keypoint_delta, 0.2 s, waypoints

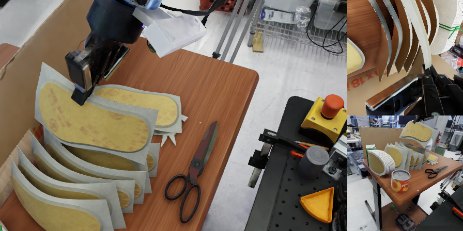R -136 453 366, -47 82 -32, -36 -51 -78, 5. Camera 670, 0 81 59, 100 0 0

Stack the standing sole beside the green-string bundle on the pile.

R527504536495489477500491486
